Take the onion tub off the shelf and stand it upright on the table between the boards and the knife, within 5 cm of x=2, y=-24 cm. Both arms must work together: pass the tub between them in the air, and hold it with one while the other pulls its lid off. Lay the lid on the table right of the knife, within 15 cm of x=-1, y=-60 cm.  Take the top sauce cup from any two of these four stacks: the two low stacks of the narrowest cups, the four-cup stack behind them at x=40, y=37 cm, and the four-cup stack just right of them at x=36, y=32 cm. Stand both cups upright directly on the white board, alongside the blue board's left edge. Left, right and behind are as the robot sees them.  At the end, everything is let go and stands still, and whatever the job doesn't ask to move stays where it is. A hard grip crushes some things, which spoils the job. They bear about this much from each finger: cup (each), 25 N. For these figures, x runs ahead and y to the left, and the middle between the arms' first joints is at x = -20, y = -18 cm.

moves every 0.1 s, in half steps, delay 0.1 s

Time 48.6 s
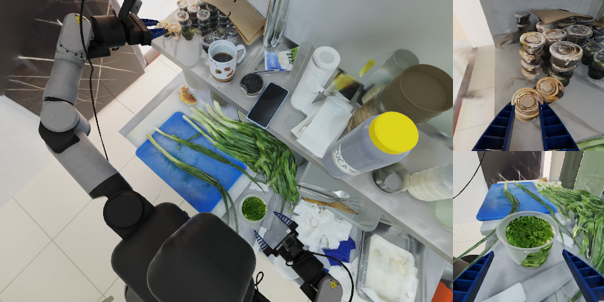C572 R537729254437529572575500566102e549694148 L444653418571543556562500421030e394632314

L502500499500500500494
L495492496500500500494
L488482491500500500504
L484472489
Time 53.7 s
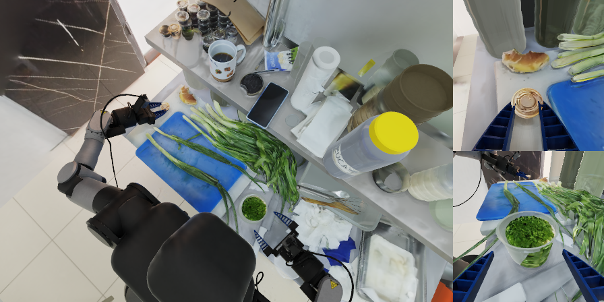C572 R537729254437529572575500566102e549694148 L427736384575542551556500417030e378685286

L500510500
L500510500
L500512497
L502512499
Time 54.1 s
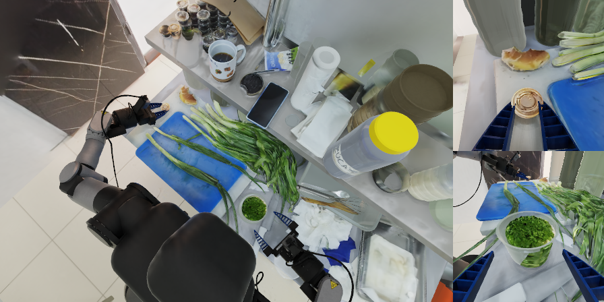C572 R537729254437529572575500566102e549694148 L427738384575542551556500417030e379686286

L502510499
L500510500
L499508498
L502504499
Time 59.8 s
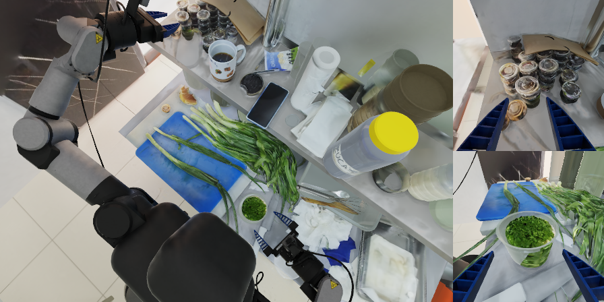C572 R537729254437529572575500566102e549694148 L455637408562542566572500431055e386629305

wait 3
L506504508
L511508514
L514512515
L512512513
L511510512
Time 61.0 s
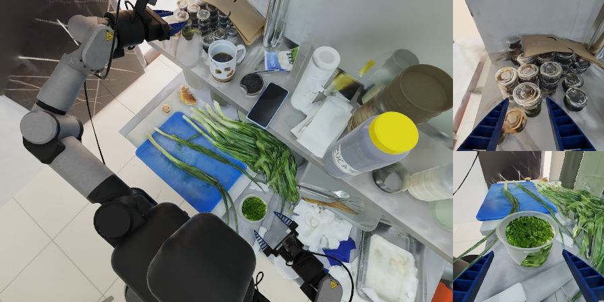C572 R537729254437529572575500566102e549694148 L460639412562542566573501431055e390628309

L506508508
L506508508
L505506506
L505506506
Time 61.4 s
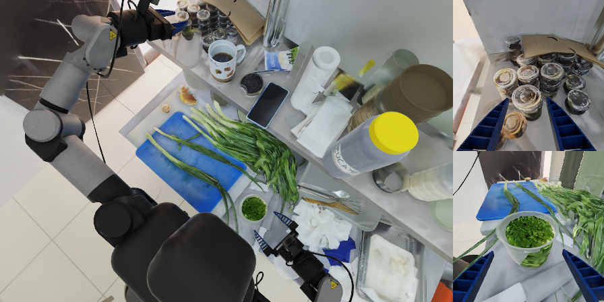C572 R537729254437529572575500566102e549694148 L461640413562542566573501431055e391628310

L505506506
L505508506
L505508506
L503506508
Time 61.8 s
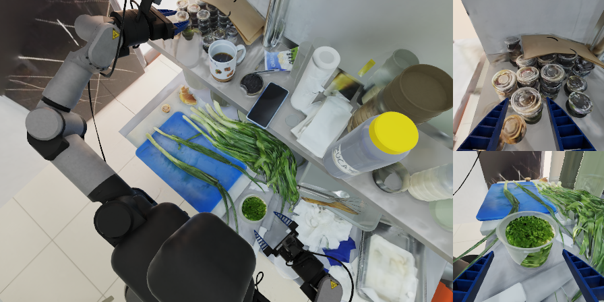C572 R537729254437529572575500566102e549694148 L462641415562542566573501431055e392628310

L505506506
L505506506
L505508506
L502506506
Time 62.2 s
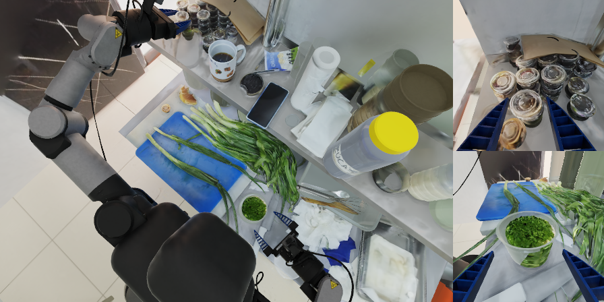C572 R537729254437529572575500566102e549694148 L463642416562542566573501431055e393628311

L500506503
L501504502
L500502500
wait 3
L498502501499502498494
L500502500499502498494
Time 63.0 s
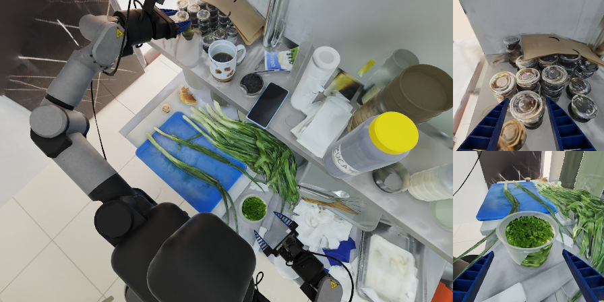C572 R537729254437529572575500566102e549694148 L464642416562542566572501431055e394628312

L500502500500500500488
L502500499500500500488
L500498500500500500488
L498496501500500500488
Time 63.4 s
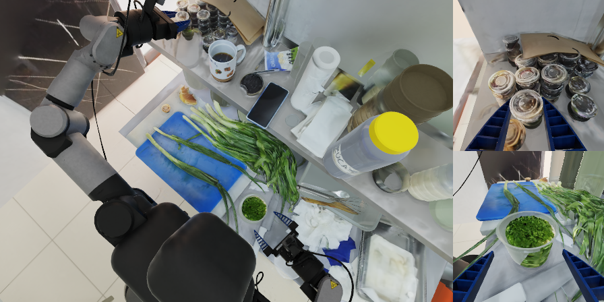C572 R537729254437529572575500566102e549694148 L464643416563543565572500431041e394628312

L500498500500500500488
L502498499500500500494
L502498499500500500494
L496488495500500500494
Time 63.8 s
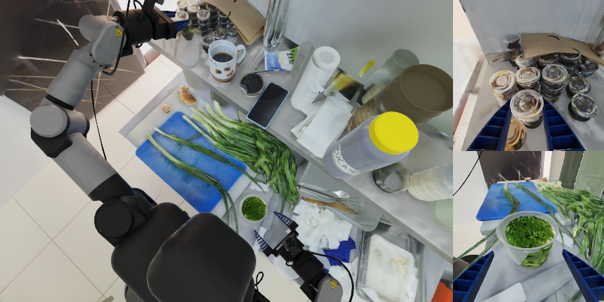C572 R537729254437529572575500566102e549694148 L463642416562543565572500431039e394628312

L493480490500500500504
L489472488
L490480493
L490482490
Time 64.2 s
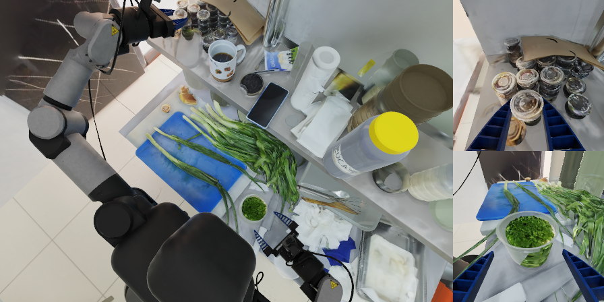C572 R537729254437529572575500566102e549694148 L462639415563543565572500431039e393628311

L485482486
L484478482
L488484487
L494492495
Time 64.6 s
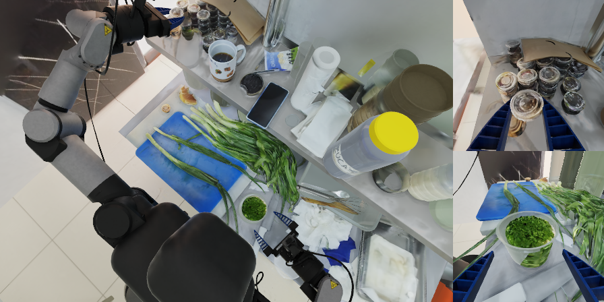C572 R537729254437529572575500566102e549694148 L460636412562543565572500431039e391628310

hold
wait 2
L488500501e495502496
L460504503504498505500e484504489
L418512507506494508500e469510476
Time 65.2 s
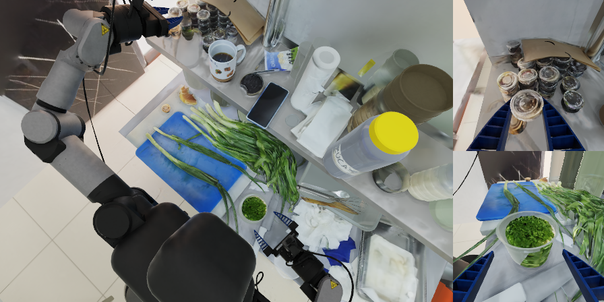C572 R537729254437529572575500566102e549694148 L458635411562543566572501431039e390628308

L379528505506490511500e456518465
L353548500505488514500e446530458
L336566491504490512500e440542450
L330592480501492512500e441556444
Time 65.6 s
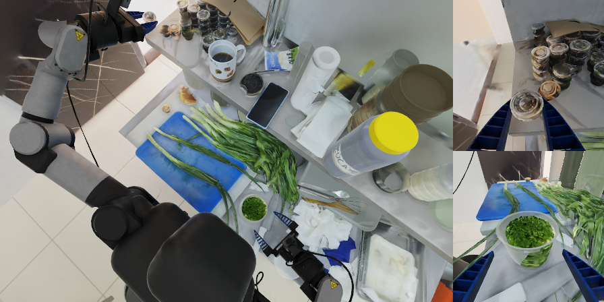C572 R537729254437529572575500566102e549694148 L437640412555544571575510435039e383631303

L335620466499492508500e443572440
L356650451494498505500e449586438
L388676437491504502500e461598442
L426692431489508496500e474608445
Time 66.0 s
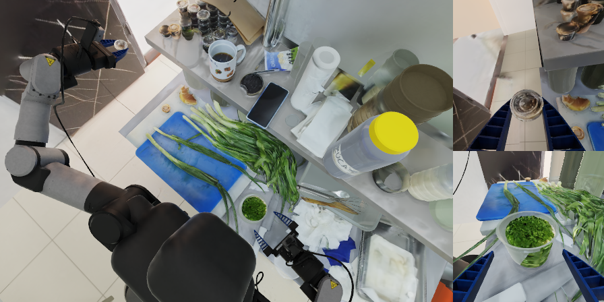C572 R537729254437529572575500566102e549694148 L404663406549548573576517437039e371645291

L473700423488512491500e489614448
L516694421490518487500e502614456
L553682418492522486500e514610462
L580660423495522484500e523600468
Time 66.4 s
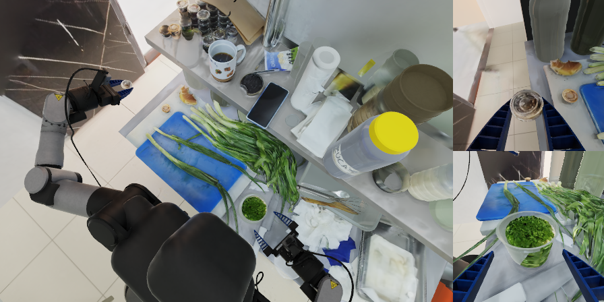C572 R537729254437529572575500566102e549694148 L397707388559550563569509428039e369669280

L593632431497522482500e529588476
L591600442498520484500e530570483
L576568458499514488500e524550489
L550540473498508491500e517530492
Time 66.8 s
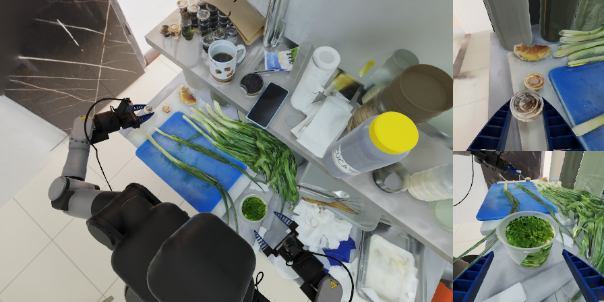C572 R537729254437529572575500566102e549694148 L414731375572544553558502419039e374685275

L522516489e508512497
L505504496
hold
hold
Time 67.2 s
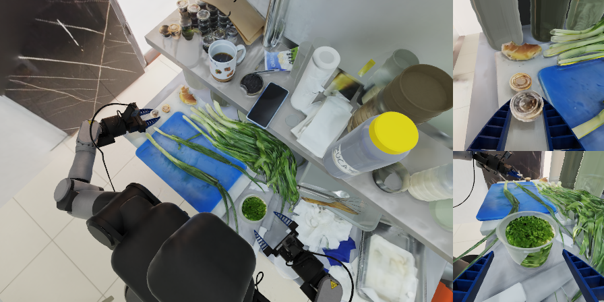C572 R537729254437529572575500566102e549694148 L418734373575542551557500417039e376689274

hold
L502506499
L502510499
L502510499
L500510500
L500510500
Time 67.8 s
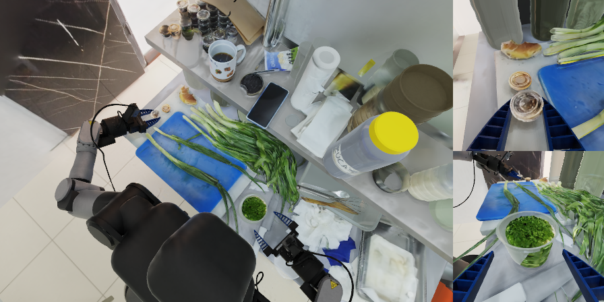C572 R537729254437529572575500566102e549694148 L418736373575542551556500417039e376689275

L502510499
L502512499
L500512500
L500512500
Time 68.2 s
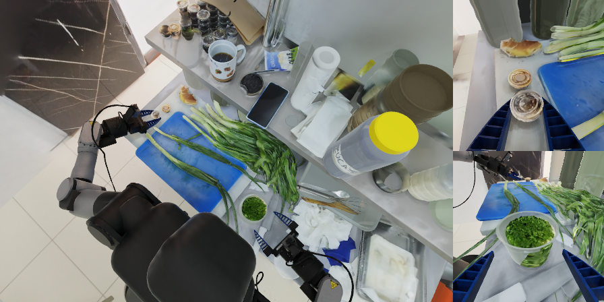C572 R537729254437529572575500566102e549694148 L418738373575542551556500417039e377690275

L502510499
L500510497
L500512497
L500508500
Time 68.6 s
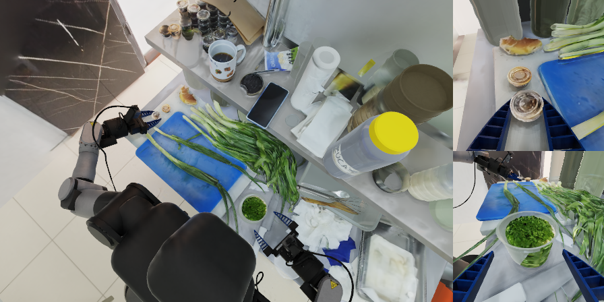C572 R537729254437529572575500566102e549694148 L418739373575542551556500417039e377691275

L502504499
hold
hold
hold
L500502500501500502517
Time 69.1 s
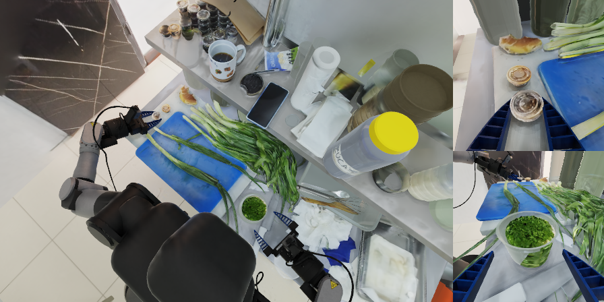C572 R537729254437529572575500566102e549694148 L418740373575542551556500417039e378691275

L500502500500500500517
L497502500500500500512
hold
hold
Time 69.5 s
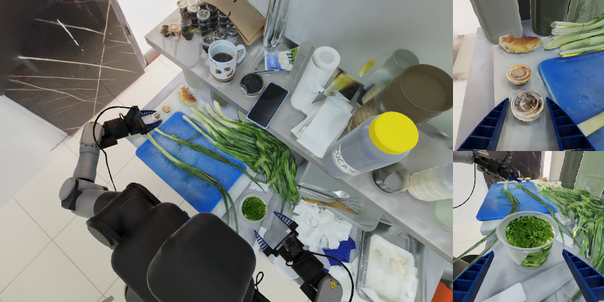C572 R537729254437529572575500566102e549694148 L418740373575542551556500417055e378691275

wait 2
L495490496
L490480493
L483474490
L488482494
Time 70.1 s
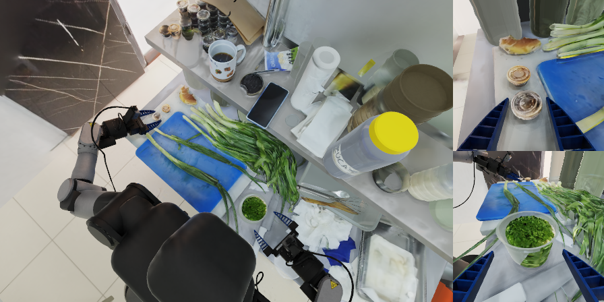C572 R537729254437529572575500566102e549694148 L417739372575542551556500417055e377691275

L488482494
L487478492
L481474492
L483474490
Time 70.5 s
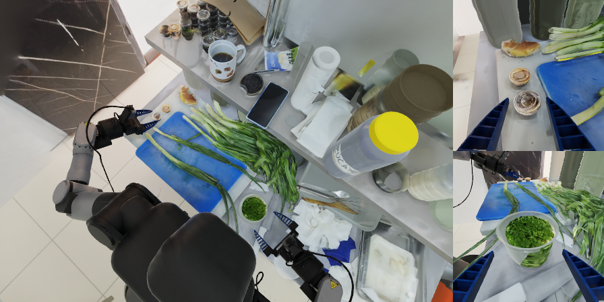C572 R537729254437529572575500566102e549694148 L415734370575542551556500417055e375688272

L483474490
L483474490
L481474492
L483474490
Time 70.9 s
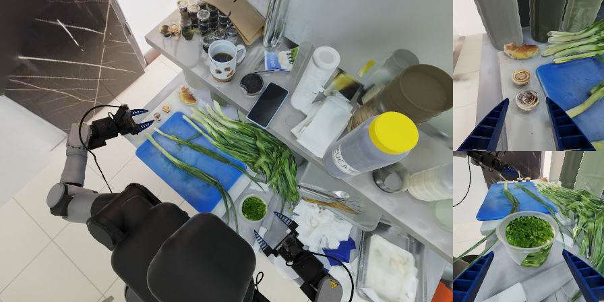C572 R537729254437529572575500566102e549694148 L412729368575542551556500417055e373686270

L488482494
L493492498
hold
hold
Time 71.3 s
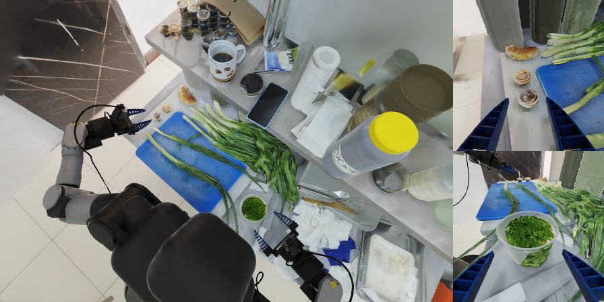C572 R537729254437529572575500566102e549694148 L410727367575542551556500417055e372684269

hold
hold
hold
hold
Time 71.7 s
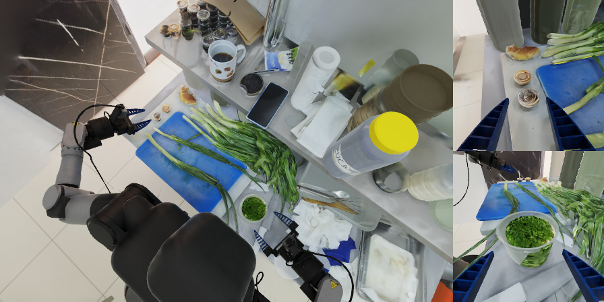C572 R537729254437529572575500566102e549694148 L410727367575542551556500417055e372684269

hold
hold
hold
hold
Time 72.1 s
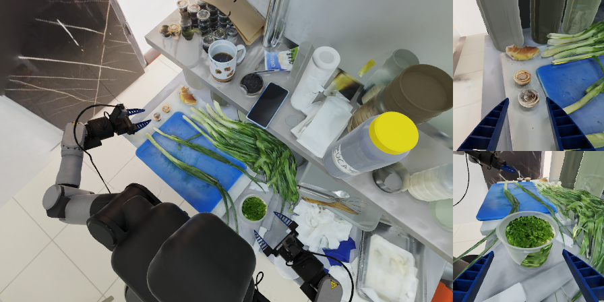C572 R537729254437529572575500566102e549694148 L410727367575542551556500417055e372684269

hold
hold
hold
hold
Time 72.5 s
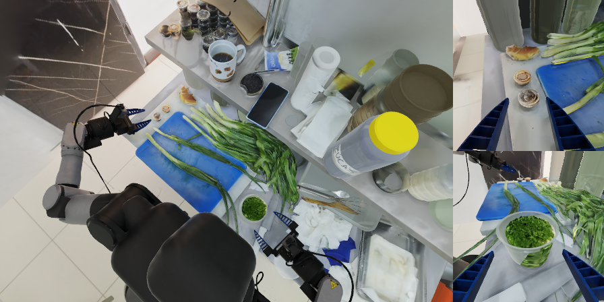C572 R537729254437529572575500566102e549694148 L410727367575542551556500417055e372684269

done
